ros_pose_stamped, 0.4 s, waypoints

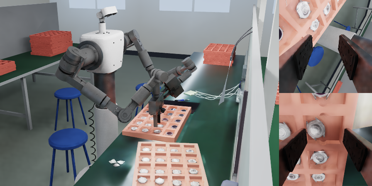R 399 -104 95, 5 1 -100, -1 -100 -1, 51. L 337 167 152, -61 -54 -58, -29 -53 80, 34. Camera 851 -1681 888, -32 88 -34, 94 34 0
right_pose: {position: {x: 0.3987, y: -0.1039, z: 0.0946}, orientation: {x: -1.000, y: 0.005, z: -0.026, w: 0.004}}
right_gripper: {position: 0.0509}
left_pose: {position: {x: 0.3366, y: 0.1665, z: 0.1519}, orientation: {x: 0.842, y: -0.282, z: -0.230, w: 0.397}}
left_gripper: {position: 0.0345}

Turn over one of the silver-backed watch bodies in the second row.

right_pose: {position: {x: 0.3958, y: -0.1000, z: 0.0734}, orientation: {x: -1.000, y: 0.007, z: -0.026, w: 0.004}}
right_gripper: {position: 0.0506}
left_pose: {position: {x: 0.3366, y: 0.1665, z: 0.1519}, orientation: {x: 0.842, y: -0.283, z: -0.230, w: 0.398}}
left_gripper: {position: 0.0336}
